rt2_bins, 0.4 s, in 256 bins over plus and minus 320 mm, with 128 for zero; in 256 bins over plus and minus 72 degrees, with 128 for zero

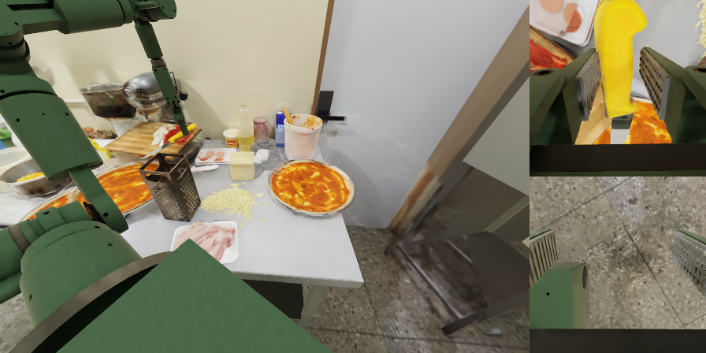R 371 -435 -85, 30 -1 -95, 1 -100 1, 85. L 458 661 224, 10 2 -99, -50 -86 -7, 32. Base. Head 35 38. Camera 99 34 504, 64 45 -62, 57 -82 -1

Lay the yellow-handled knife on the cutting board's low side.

0 128 128 128 128 128 128 0 117 153 130 141 127 107 199 128 128 128 128 128
